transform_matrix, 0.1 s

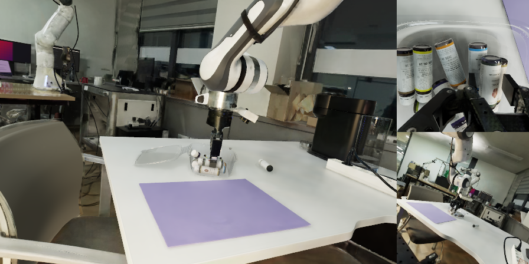R 694 119 40, -1 0 -100, -95 30 1, 39. Camera -11 384 275, 94 -28 -19, -25 -96 13
matrix: -0.301 -0.954 -0.006 0.694 -0.954 0.301 0.000 0.119 0.002 0.005 -1.000 0.040; gripper: 0.039

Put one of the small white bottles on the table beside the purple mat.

matrix: -0.303 -0.953 -0.007 0.693 -0.953 0.303 0.000 0.118 0.002 0.007 -1.000 0.041; gripper: 0.035
